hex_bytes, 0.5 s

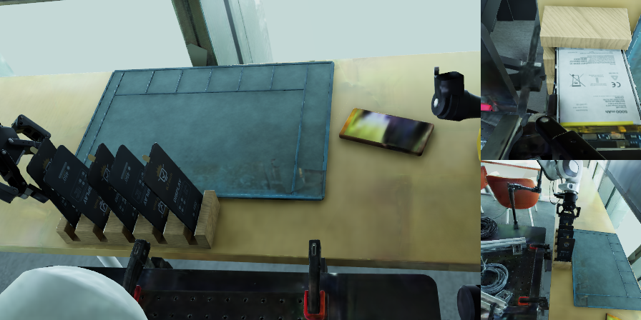R -425 604 521, 61 78 -15, 15 7 99, 72. Camera 714, -14 75 64, 98 19 0

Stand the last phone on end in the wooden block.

8368037CE850800851011
